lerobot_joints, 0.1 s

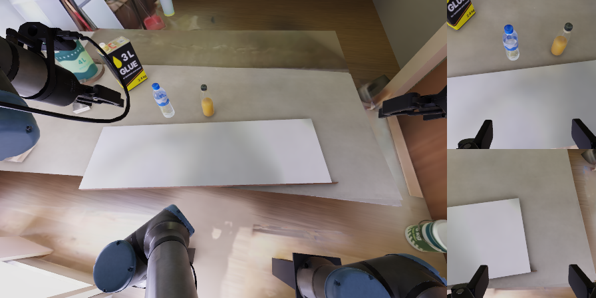R joints -74 -55 -111 -79 82 16, 375 -368 427, 47 -3 -88, -3 -100 2, 88. L joints -45 -53 -111 -85 71 41, 373 355 427, 49 -1 -87, 0 -100 1, 88. Camera 72 -6 758, 49 9 -87, 10 -99 -5
{"right_j1.pos": -73.9, "right_j2.pos": -54.6, "right_j3.pos": -110.8, "right_j4.pos": -78.6, "right_j5.pos": 82.2, "right_j6.pos": 15.5, "right_grip.pos": 100, "left_j1.pos": -45.3, "left_j2.pos": -52.8, "left_j3.pos": -110.7, "left_j4.pos": -85.2, "left_j5.pos": 71.1, "left_j6.pos": 40.7, "left_grip.pos": 100}

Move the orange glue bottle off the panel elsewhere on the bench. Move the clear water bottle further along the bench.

{"right_j1.pos": -73.4, "right_j2.pos": -55.8, "right_j3.pos": -110.7, "right_j4.pos": -77.2, "right_j5.pos": 82.2, "right_j6.pos": 15.5, "right_grip.pos": 100, "left_j1.pos": -45.3, "left_j2.pos": -52.8, "left_j3.pos": -110.7, "left_j4.pos": -85.2, "left_j5.pos": 71.1, "left_j6.pos": 40.7, "left_grip.pos": 100}
